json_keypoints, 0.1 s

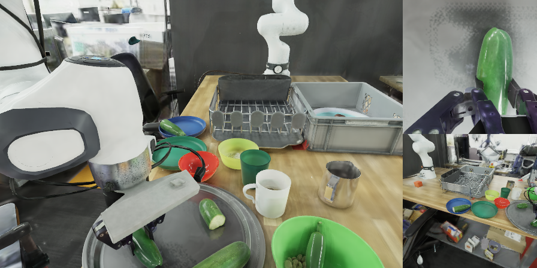R 374 -37 20, 0 0 -100, -100 1 0, 32. Camera 291 -353 408, 54 70 -46, 77 -63 -5
{"arm": {"points": [374.1, -36.9, 139.5, 400.6, -36.8, 19.6, 348.2, -36.5, 19.5]}}

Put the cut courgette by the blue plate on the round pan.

{"arm": {"points": [374.9, -36.7, 139.6, 415.7, -36.3, 19.6, 334.5, -36.5, 19.5]}}
